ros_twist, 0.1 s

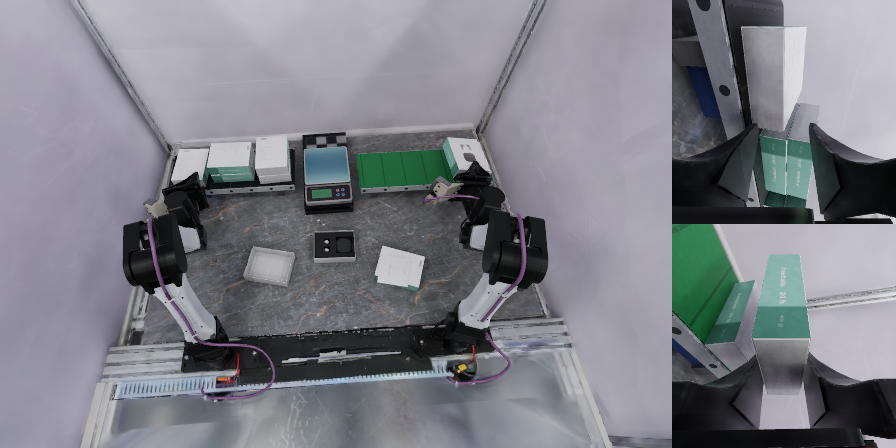R 447 -414 159, 100 7 -6, 7 -20 98, 36. L 493 403 111, 92 31 -23, 24 2 97, 52. Camera -175 2 968, 50 -2 -87, -6 -100 -2

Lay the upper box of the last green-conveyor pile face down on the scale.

right_twist: {linear: {x: -0.008, y: 0.109, z: -0.008}, angular: {x: 0.36, y: 0.06, z: -0.11}}
right_gripper: {position: 0.000}
left_twist: {linear: {x: -0.112, y: -0.100, z: 0.025}, angular: {x: -0.04, y: -0.02, z: -0.18}}
left_gripper: {position: 0.053}
